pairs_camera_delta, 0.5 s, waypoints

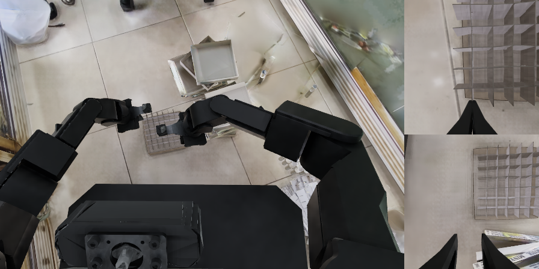R -56 12 813, -33 35 88, -20 -93 29, 25. L -222 -56 924, 37 7 93, 19 97 -15, 0. Camera 934, 0 -30 -95

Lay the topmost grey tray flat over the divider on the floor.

R: position x=+0 y=+0 z=+0 rotation rx=+0.0 ry=-0.1 rz=-0.1 grip=+2 | L: position x=+6 y=+12 z=-2 rotation rx=-0.1 ry=-0.8 rz=-0.4
